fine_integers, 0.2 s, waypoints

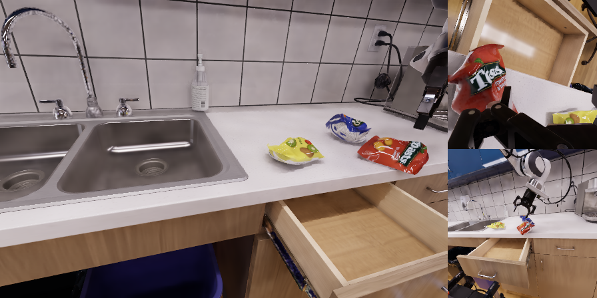R 519 -136 317, -31 50 -81, -38 71 59, 87. Camera 150 440 469, 86 -23 -45, -23 -97 5
51898,-13600,31745,6984,-27373,-8797,8701

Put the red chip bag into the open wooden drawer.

55814,-16902,30189,7267,-26960,-9178,8702
